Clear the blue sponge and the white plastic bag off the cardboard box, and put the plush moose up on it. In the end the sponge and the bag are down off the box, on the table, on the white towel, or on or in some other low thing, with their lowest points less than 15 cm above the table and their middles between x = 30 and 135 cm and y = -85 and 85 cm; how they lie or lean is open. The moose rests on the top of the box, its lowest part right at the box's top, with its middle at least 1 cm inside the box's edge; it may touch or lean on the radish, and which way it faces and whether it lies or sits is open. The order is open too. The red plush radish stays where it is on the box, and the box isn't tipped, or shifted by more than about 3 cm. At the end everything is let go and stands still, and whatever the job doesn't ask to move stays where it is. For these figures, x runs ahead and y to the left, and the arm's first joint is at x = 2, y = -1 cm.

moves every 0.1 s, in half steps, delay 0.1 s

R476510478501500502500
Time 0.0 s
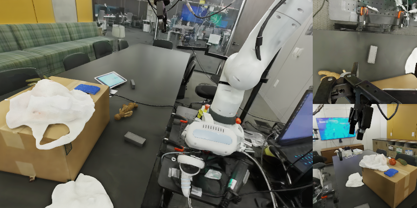C531 R513521451519595474478479405084e596454399

R453522456504500502500
R418538423507500505500
R390552399509502508500
R376560382510502509500
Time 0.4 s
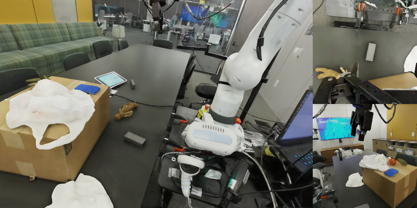C531 R506524445518596476479480404084e595454399

R373562379512502508500
R375562380510502509500
R373560385510504509500
R371562386509504508500
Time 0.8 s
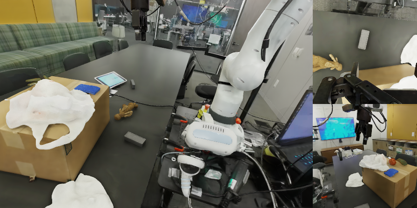C531 R487533426514598483481486403084e590454397

R371562386509504508500
R370564387509504508500
R367564387509504508500
R363564388509504508500
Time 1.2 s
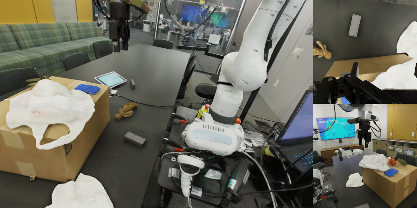C531 R472542410510599488482490402084e582454397

R361566389509504508500
R361572395512502508500
R362578399512502508500
R365586404512502508500
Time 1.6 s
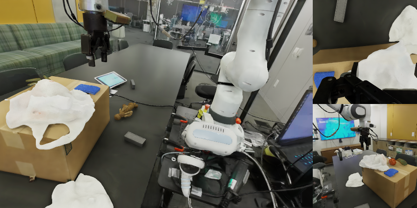C531 R452554390505600492482493402084e566458395

R371590410512502508500
R387584427511502507500
R405578441511502507500
R432548468508502504500
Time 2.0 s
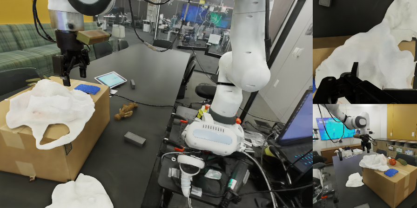C531 R437567376502600497482498402084e550464392

R454522489505502503500
R470500501
R478488505
R484488506
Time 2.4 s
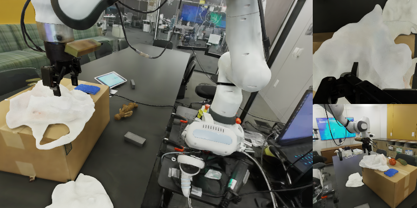C531 R431573372501600499482499402084e543469391

R488492507
R492496506
R495500504
hold
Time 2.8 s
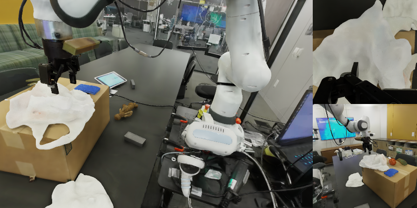C531 R430572373500600500482500402084e543469391

hold
hold
hold
hold
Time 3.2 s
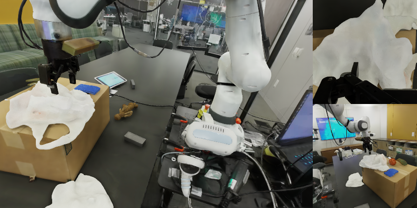C531 R429572373500600500482500402084e543469391

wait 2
R503520500
R504544502
R503562503
R500574503
R500572503
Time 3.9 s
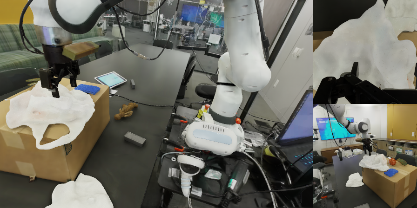C531 R430577373502600500482501402084e541470391

R501568502
R501556502
R501548502
R503542503
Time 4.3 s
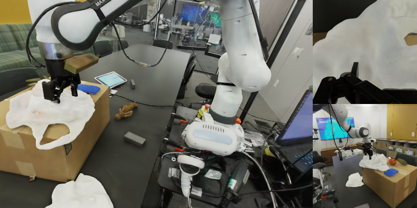C531 R429586373502600500482500402084e537473391

R503538503
R503526503
R503516503
R503506503
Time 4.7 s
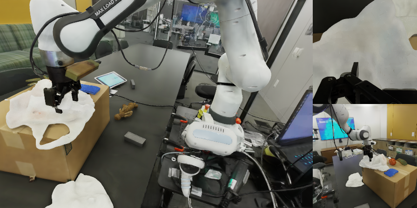C531 R429592373502600500482500402084e535475391

R503502503
R503502503
R505502503
R508500504
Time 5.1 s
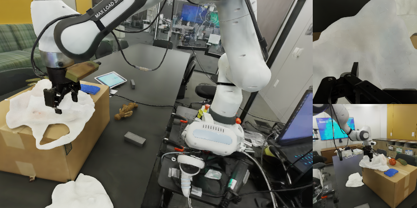C531 R429592373501600500482500402084e535475391

R507496502
R506492501
R504492499
R504494499
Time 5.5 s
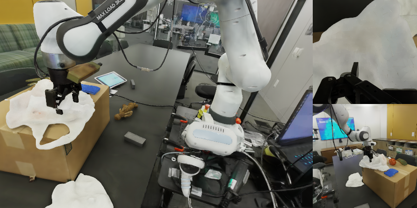C531 R429593373500600500482500402084e536475391

R503498500
R502500499
hold
hold
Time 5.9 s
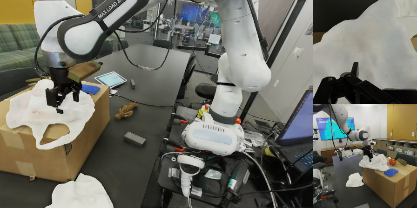C531 R430592373500600500482500402084e536474391

hold
R498502501500502500460
R498502501500502500460
R497502500500502500460
R499502498500500500460
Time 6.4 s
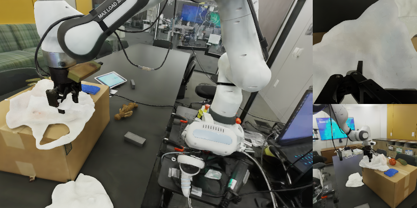C531 R430592373500600500481500402066e536474391

R499502498500500500460
R499502498500500500460
R497502500500500500460
R498502501500500500468
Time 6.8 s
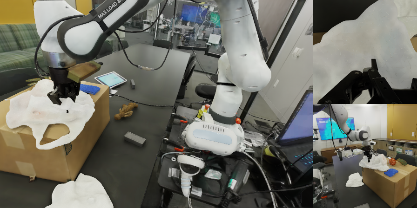C531 R430592373500600500481500402031e536474391

R498502501500500500478
R497502500500500500488
hold
hold
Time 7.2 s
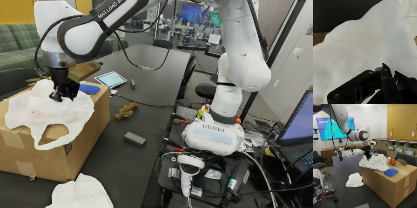C531 R430592373500600500481500402001e537474391

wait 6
R497474500
R497448500
R500404500
R506366501
R514356501
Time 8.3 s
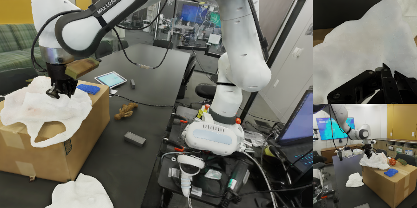C531 R428587373498600500481500402001e538473391

R518360500
R522404498
R523446496498500494499
R522480495496500493499
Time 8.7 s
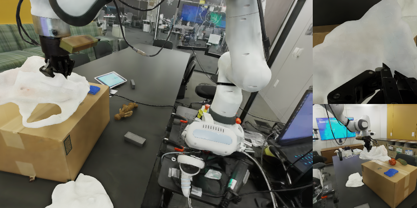C531 R427569374497600502480501402001e543469391

R519494495496500493499
R518496493496500493499
R516494494496500493499
R513494494496500495499
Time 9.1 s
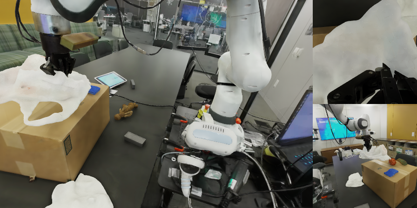C531 R428568374498600502480501402001e544468391

R508492494
R505492496
R503492497
R502494499
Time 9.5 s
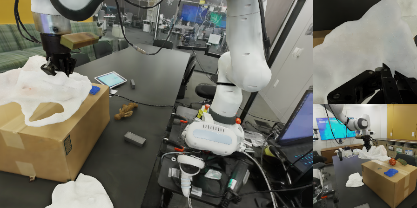C531 R429568373500600501479501402001e544468391

R503496500
hold
hold
hold
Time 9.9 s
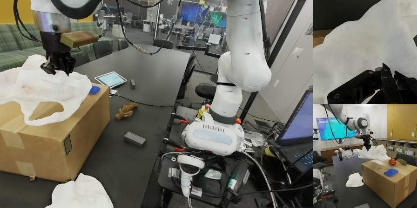C531 R429567373500600500480500402001e544468391

hold
R510504471500488500499
R517506442500476500499
R531510396500458500499
R539514366502446499499
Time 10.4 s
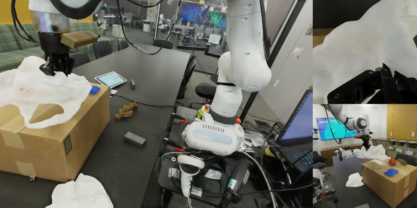C531 R430567370500600500485500401001e544468390

R547516347503438500499
R547518344504434502499
R544528349504432505499
R538538354504432505499
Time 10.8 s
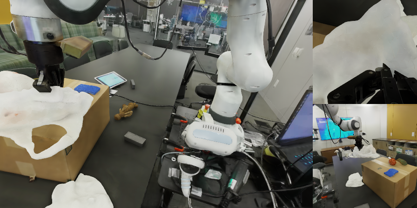C531 R438568344502600498519498402000e545468385

R530564361505432506499
R520586364504432507499
R512618376502446506499
R506640388501458507499
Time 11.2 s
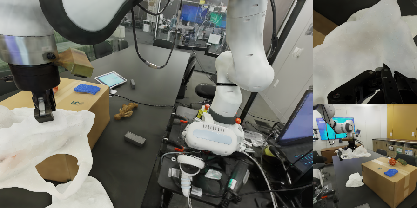C531 R447575322503600500551498414000e544470379

R497662412501474507499
R490674428501486507499
R483682452501494507499
R479686468501498507499
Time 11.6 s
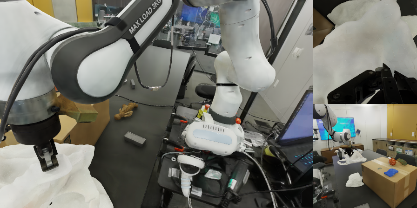C531 R451596308503600500563498422000e536478373

R473688480501502507499
R472688485501502507499
R470682486502502509499
R470676486502502509499
